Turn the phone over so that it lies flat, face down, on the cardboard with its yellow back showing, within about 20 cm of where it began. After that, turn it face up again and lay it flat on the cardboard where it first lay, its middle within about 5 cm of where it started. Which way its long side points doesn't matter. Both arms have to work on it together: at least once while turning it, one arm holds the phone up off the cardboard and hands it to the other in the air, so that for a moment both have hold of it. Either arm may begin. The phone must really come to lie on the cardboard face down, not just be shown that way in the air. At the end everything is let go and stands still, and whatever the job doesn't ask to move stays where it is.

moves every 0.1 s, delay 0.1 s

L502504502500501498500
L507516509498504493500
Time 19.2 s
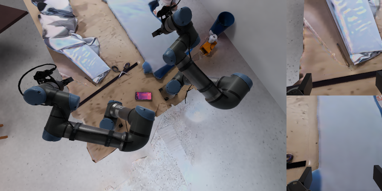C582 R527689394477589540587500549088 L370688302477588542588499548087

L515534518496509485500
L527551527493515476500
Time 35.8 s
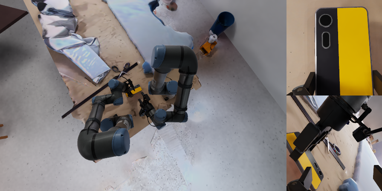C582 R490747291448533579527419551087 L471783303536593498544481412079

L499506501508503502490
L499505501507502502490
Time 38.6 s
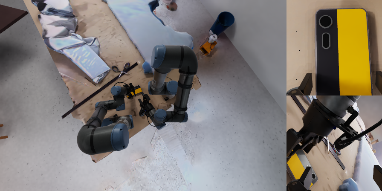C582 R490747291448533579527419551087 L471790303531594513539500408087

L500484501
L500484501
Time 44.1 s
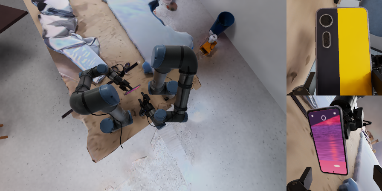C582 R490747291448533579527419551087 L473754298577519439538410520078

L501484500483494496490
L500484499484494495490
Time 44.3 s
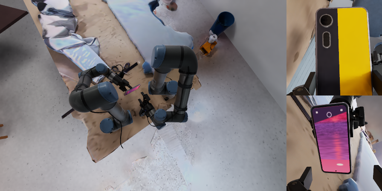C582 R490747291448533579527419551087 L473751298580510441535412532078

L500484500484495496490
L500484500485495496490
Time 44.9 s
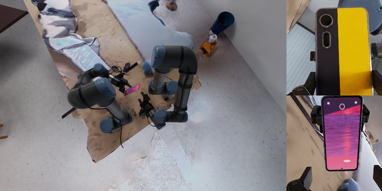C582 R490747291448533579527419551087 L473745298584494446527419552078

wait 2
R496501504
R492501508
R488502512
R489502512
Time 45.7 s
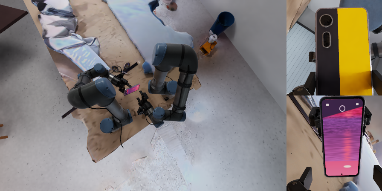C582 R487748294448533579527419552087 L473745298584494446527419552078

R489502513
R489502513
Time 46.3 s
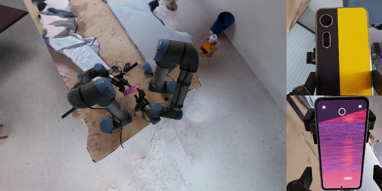C582 R481749300448533579527419552087 L473745298584494446527419552078

R490503513
R490504513
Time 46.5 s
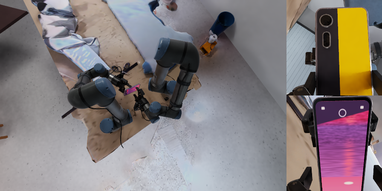C582 R479750302448533579527419552087 L473745298584494446527419552078

R492504511
R494503508
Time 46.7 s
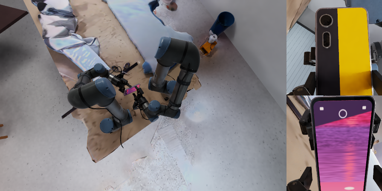C582 R477750304448533579527419552087 L473745298584494446527419552078

R496502505
R497501504
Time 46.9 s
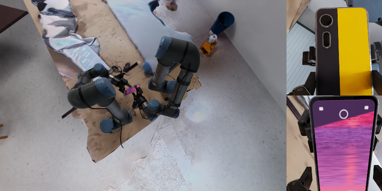C582 R476751306448533579527419552087 L473745298584494446527419552078

R498501503
R499500502
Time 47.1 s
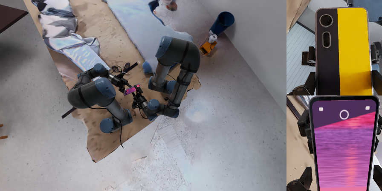C582 R476751306448533579527419552087 L473745298584494446527419552078

R500500502501500500460
R500500502501500500460
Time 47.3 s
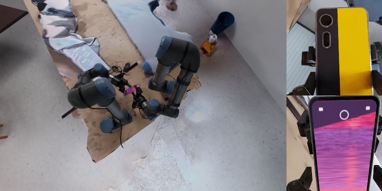C582 R476751306448533579527419552087 L473745298584494446527419552078

R500500502500500500460
R500500501500500500460
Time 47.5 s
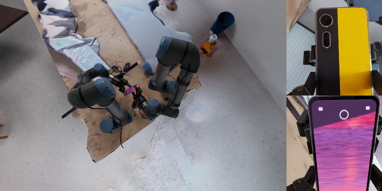C582 R476751306448532579527418551079 L473745298584494446527419552078

R500500501500500500460
R500500501500500500460
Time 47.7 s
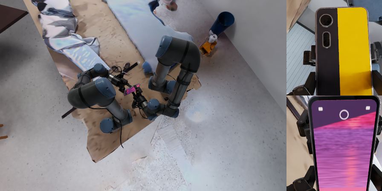C582 R476751306448533579527419551079 L473745298584494446527419552078

L500500500500500500514
L500500500500500500509
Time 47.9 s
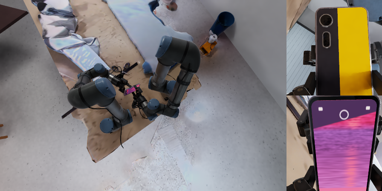C582 R476751306448533579527419552079 L473745298584494446527419552078

L497501504501500500509
L493503508501500500507
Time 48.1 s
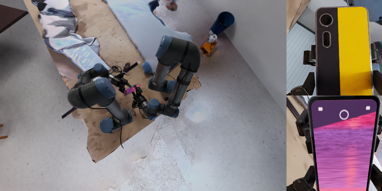C582 R476751307448533579527419552079 L473745298584494446527419552084

R503505498498500498490 L490504511
R506510497495501496490 L490504511
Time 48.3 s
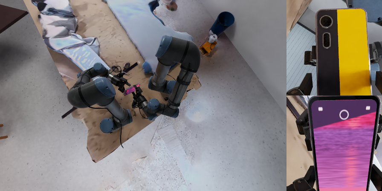C582 R476751307448533579527419552079 L472745300584494446527419551087

R509514496492501494490 L490504512
R510514496492501494490 L490504512
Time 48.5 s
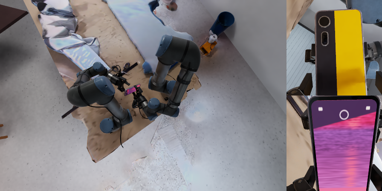C582 R477753306449537578525420554079 L470746302584494446527418551087

R511513496491501494490 L489504511
R511513494491501494490 L489503510
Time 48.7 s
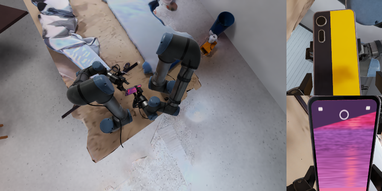C582 R479756306451543576522422558079 L468747304584494446527418551087

R510512494490501493490 L488503509
R510513495491501493490 L488502508
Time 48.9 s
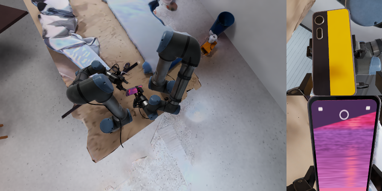C582 R481758305454549574520425563079 L466747306584494446527418551087

R511512495491501493490 L490502506
R511513495491501493490 L492502504
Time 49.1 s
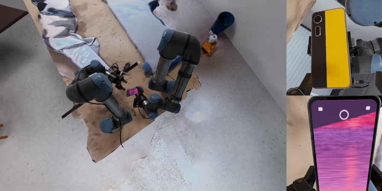C582 R483760304456556571517428567079 L464748307584494446527418551087

R511512495490501493490 L495501503
R511512495490502492490 L496501502
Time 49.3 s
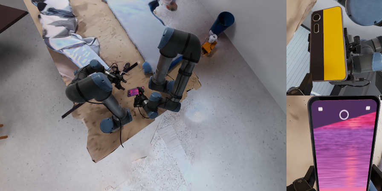C582 R484762303459560569515430570079 L463748307584494446527418551087

R512512495489502492490 L498500502
R512512495489501492490
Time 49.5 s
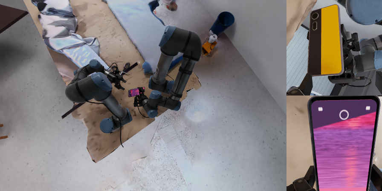C582 R487765302463568564512435575079 L463748308584494446527418551087

R511512495489501493490
R511512495490501492490
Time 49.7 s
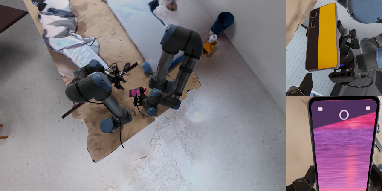C582 R489767301467574559509440580079 L462748308584494446527418551087

R511512495489502492490
R512512495489501492490
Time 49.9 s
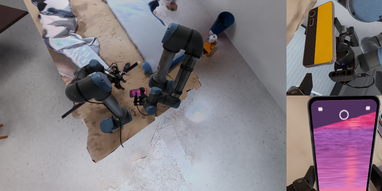C582 R491769300472579555507445583079 L462748308584494446527418551087

R511512494489501492490
R511512494489501491490
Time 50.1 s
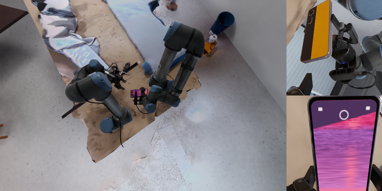C582 R493771299476584549505451587079 L462748308584494446527418551087

R511512495489502491490
R511512495488502492490
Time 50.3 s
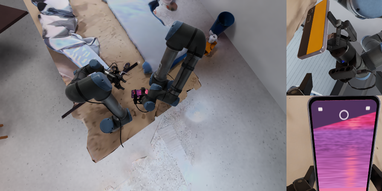C582 R495773298481588543503456590079 L462748308584494446527418551087

R511512495488502492490
R511512494488501492490
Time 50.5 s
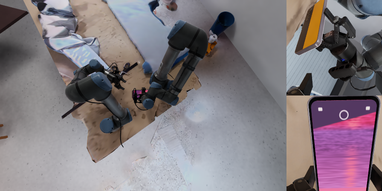C582 R497775298486592537502463593079 L462748308584494446527418551087

R510512495488501491490
R510512495489501491490
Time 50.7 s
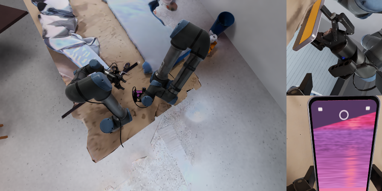C582 R499778297492595530501470595079 L462748308584494446527418551087

R506508497493501494490
R506508497493501495490
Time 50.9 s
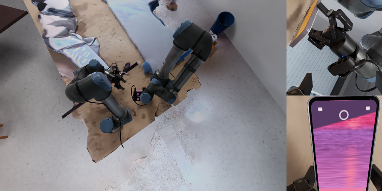C582 R500779296496597525501476597079 L462748308584494446527418551087

R505508497493501495490
R506509497492501494490
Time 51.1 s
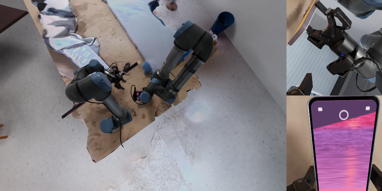C582 R501781295500598520501480598079 L462748308584494446527418551087

R505508497493501495490
R504508497493501495490
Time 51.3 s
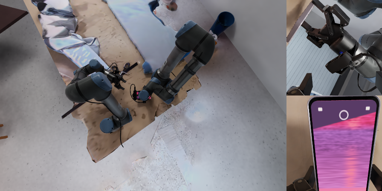C582 R502782295503599516501484599079 L462748308584494446527418551087

R504508498493501495490
R503507498494500496490
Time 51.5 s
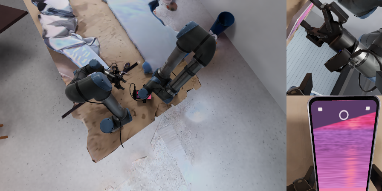C582 R503784295506599512501488599079 L462748308584494446527418551087

R502506498495500497490
R502506498496500497490
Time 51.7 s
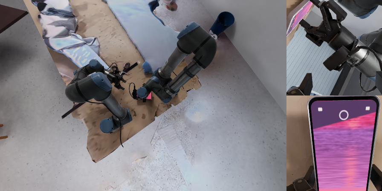C582 R503785294509599508501492600079 L462748308584494446527418551087

R502506499496501497490
R501505499496501497490
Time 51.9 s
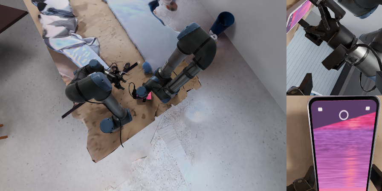C582 R504786294510599505501495600079 L462748308584494446527418551087

R501505499497500497490
R500504499497500498490
